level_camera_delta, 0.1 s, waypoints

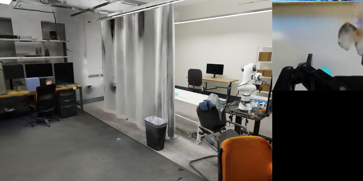R 2103 742 3192, -7 99 -9, -67 2 75, 88. Camera 967, 0 22 98, 100 0 0

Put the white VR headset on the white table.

R439494409495495508500
